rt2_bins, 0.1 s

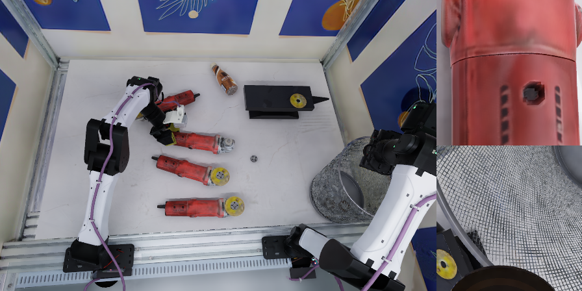R 214 -446 323, 37 -27 -89, -82 36 -45, 42. L 399 80 33, -35 -55 -76, -94 20 28, 50. Camera -18 23 925, 39 -10 -91, -6 -99 9

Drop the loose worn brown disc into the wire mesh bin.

0 125 124 118 136 134 118 157 128 128 128 128 128 128 232
